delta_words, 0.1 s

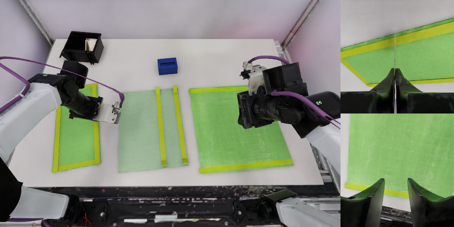R 237 539 260, -14 86 50, 96 0 28, 35. L -289 625 317, 9 98 17, -20 18 -96, 0. Camera 709, 1 89 45, 100 -1 0

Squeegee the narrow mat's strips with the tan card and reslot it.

R tipaway 0 open 1 L right 6 down 2 near 15 tipaway 0 close 1
